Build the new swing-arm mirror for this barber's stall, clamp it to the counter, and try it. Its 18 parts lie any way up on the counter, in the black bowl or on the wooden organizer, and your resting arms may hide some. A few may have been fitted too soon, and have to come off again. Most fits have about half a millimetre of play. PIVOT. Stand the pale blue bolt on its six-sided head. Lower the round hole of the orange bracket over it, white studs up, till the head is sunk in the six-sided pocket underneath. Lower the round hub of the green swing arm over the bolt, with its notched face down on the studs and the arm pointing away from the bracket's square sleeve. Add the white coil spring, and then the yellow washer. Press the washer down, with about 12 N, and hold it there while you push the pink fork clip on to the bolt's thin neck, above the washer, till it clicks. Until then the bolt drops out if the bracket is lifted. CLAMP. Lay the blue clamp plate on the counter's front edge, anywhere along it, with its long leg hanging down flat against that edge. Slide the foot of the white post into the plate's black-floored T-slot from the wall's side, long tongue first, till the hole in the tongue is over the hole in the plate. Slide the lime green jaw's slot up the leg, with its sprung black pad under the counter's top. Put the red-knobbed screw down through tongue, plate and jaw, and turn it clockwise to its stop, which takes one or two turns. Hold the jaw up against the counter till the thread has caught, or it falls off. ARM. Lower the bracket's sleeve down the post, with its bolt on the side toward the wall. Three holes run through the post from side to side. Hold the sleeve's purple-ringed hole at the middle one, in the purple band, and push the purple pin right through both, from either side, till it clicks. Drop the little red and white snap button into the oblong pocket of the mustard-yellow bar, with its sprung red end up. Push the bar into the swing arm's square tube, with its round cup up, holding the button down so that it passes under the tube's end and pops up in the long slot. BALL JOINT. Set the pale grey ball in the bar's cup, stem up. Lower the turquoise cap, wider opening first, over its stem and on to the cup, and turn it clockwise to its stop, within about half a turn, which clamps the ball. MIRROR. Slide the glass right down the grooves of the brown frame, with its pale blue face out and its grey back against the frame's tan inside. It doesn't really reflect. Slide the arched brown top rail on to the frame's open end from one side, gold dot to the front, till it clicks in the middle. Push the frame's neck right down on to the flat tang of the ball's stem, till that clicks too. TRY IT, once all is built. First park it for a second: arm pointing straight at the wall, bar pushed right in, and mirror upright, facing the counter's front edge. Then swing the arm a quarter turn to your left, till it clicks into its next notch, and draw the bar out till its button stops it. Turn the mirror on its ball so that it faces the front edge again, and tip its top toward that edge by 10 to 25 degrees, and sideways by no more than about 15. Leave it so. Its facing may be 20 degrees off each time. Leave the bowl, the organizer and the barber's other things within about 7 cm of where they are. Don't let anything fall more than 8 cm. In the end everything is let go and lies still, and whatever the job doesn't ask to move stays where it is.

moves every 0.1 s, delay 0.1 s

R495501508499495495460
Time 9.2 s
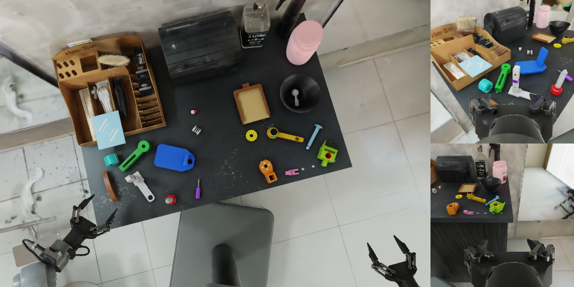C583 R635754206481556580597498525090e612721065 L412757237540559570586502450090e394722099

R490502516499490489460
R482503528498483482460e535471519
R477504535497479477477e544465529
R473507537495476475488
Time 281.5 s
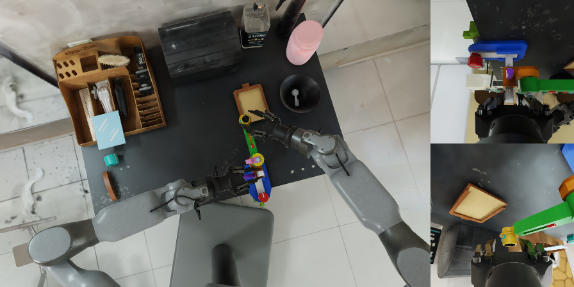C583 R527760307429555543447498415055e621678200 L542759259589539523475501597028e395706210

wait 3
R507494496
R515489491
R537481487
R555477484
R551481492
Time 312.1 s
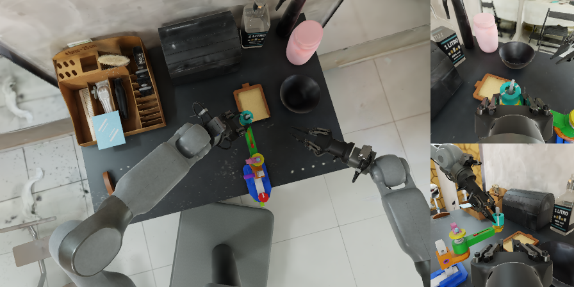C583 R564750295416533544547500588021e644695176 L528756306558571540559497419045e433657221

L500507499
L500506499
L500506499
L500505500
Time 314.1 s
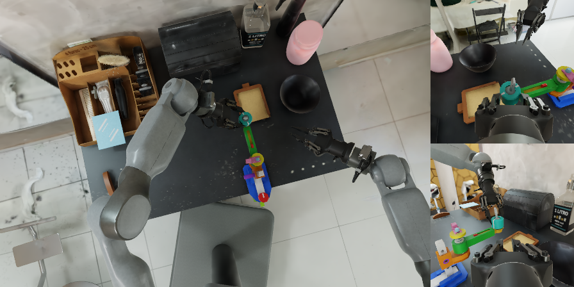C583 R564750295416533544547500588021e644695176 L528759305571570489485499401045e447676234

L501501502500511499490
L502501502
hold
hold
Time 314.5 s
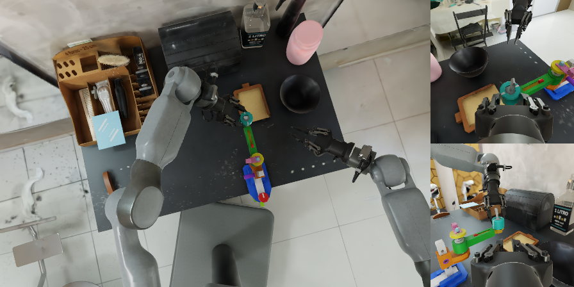C583 R564750295416533544547500588021e644695176 L529760305570569482476499403045e451684237

hold
L499500500500500500514
L499500500500500500513
L499500500500500500510
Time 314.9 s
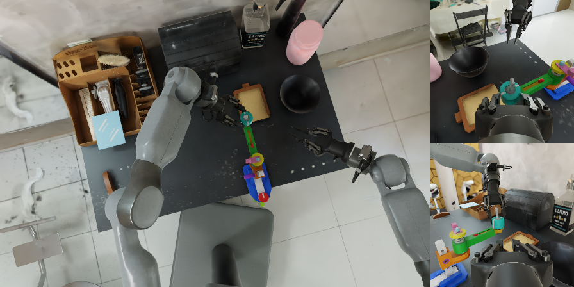C583 R564750295416533544547500588021e644695176 L529760305570569482476499403054e451684237

hold
hold
hold
hold
L501500500500483501500
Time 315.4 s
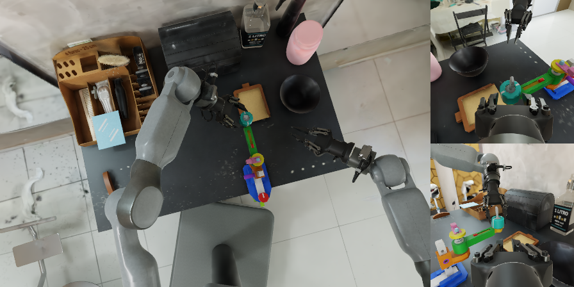C583 R564750295416533544547500588021e644695176 L529760305570569482476499403056e448680235

L502500501500466501500
L500498491498462500500
L503501484497463500500
L504503484497463501500
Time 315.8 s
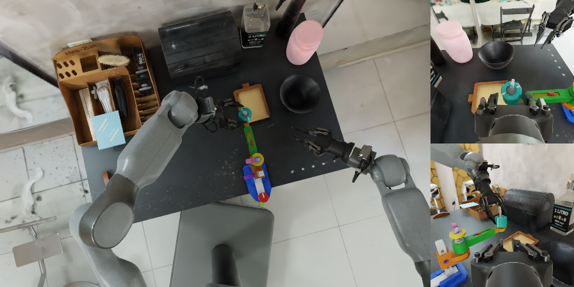C583 R564750295416533544547500588021e644695176 L528760309568570523532499405056e434669228

L505500487498463501500e476493486
L505501488498463501500e488499494
L504501489498462500500
L505501490498462501500
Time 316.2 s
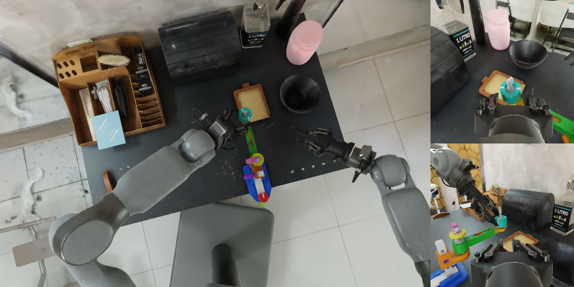C583 R564750295416533544547500588021e644695176 L527760308544571555580498440056e430665225

L507500491499463501500
L506500494499462501500
L504502495498462501500
L504499499499461501500e547527522
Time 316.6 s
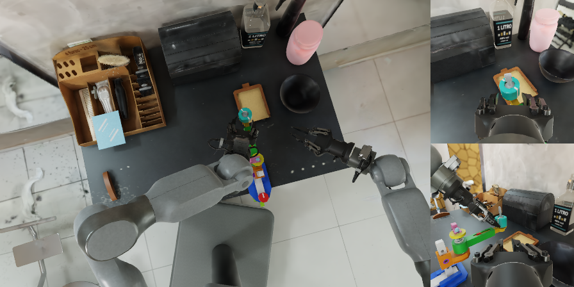C583 R564750295416533544547500588021e644695176 L527760305506572569600498493056e445667229

L503499502500460500500e548537522
L506502500499477498475
L505500501500494499475
L497498502500499500482
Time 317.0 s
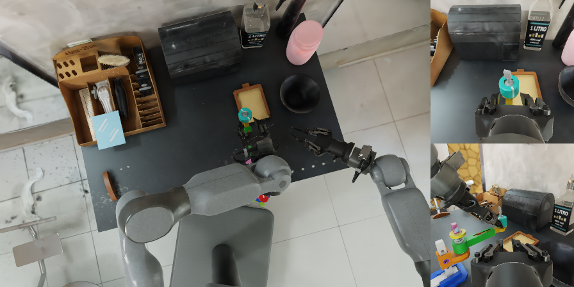C583 R564750295416533544547500588021e644695176 L528760305482572567596498527041e458674235

L499499501500500500491
L499500501500500500491
L499500500500500500492
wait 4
L500500500500500500520
L500500500500500500520
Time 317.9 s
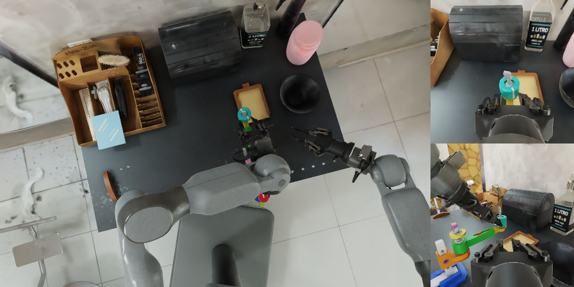C583 R564750295416533544547500588021e644695176 L528760305482572567596498527044e458674234

L500500500500500500516
hold
hold
hold
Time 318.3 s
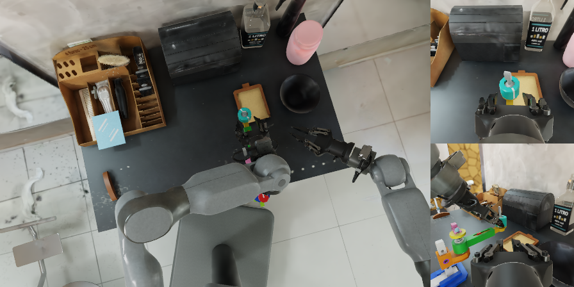C583 R564750295416533544547500588021e644695176 L528760306482572567596498527060e457674235

hold
L499498505499504500500
L497496510499509501500
L494494512499509500500e476515503
L496496508499507500500e477521505
L499502502499503499471
